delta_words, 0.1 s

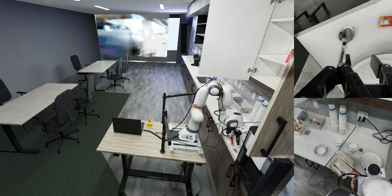R 965 1084 1077, 22 96 -16, 54 2 84, 38. Camera 1191, 0 46 89, 100 0 0

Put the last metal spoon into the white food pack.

R left 1 down 1 near 14 tipaway 1 cw 4 tipleft 1 open 1
